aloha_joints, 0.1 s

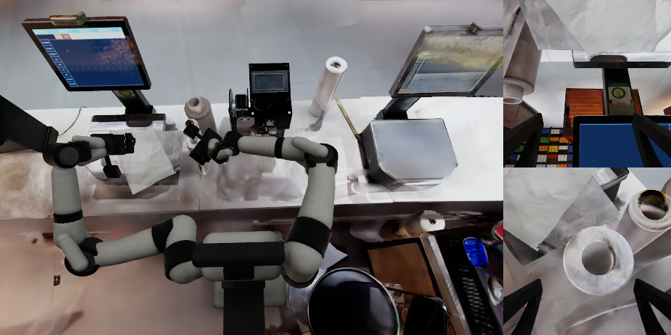R joints -77 16 -82 -97 88 28 16, 415 175 302, 34 60 -72, 86 -50 -1, 85. L joints 28 88 77 -112 -51 -85 -28, 394 423 405, 57 0 -82, -1 100 0, 81. Camera -15 -30 1208, 35 0 -94, -2 -100 -1
[0.497, 1.535, 1.349, -1.949, -0.897, -1.476, -0.487, 0.90, -1.349, 0.281, -1.426, -1.701, 1.541, 0.492, 0.282, 0.94]

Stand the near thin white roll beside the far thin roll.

[0.497, 1.535, 1.349, -1.949, -0.897, -1.476, -0.487, 0.90, -1.418, 0.415, -1.442, -1.868, 1.592, 0.490, 0.304, 0.95]
